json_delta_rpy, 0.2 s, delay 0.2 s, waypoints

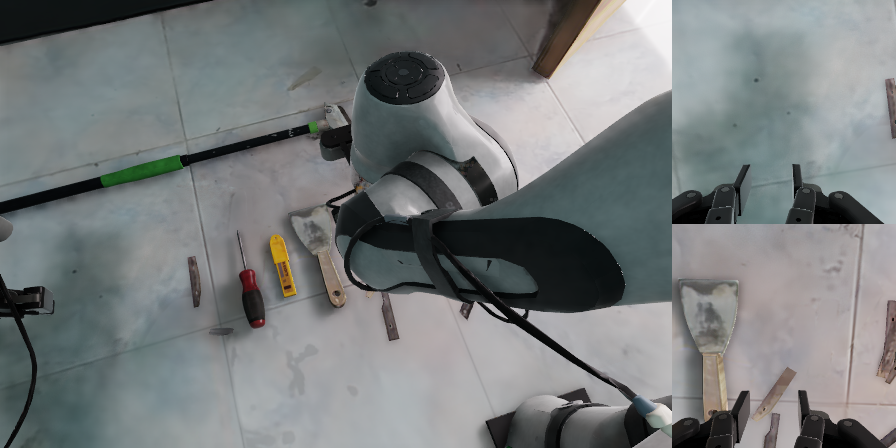R 387 -136 111, 1 -1 -100, 3 -100 1, 44. L 392 378 150, 13 -2 -99, -17 -99 0, 38. Camera 148 -5 755, 38 -10 -92, -28 -96 -1

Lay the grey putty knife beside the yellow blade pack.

{"right": {"position": {"x": -5.1, "y": -40.7, "z": 22.1}, "rotation": {"roll": 0.5, "pitch": 0.8, "yaw": -0.8}}, "left": {"position": {"x": 0.2, "y": -0.6, "z": 0.6}, "rotation": {"roll": -0.1, "pitch": -0.3, "yaw": 0.2}}}
